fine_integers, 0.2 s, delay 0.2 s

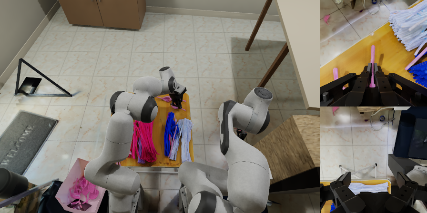R 249 -389 307, -1 2 -100, -100 2 1, 85. L 563 -130 40, -28 -34 -90, -80 60 2, 4. Camera -198 -19 1247, 53 2 -85, 2 -100 -1
24914,-38931,30659,-21938,22404,353,8492,56329,-13016,4013,12178,-24186,2577,431

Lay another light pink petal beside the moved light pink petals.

24913,-38939,30663,-21945,22404,351,8497,56307,-13029,4002,12163,-24205,2573,4674
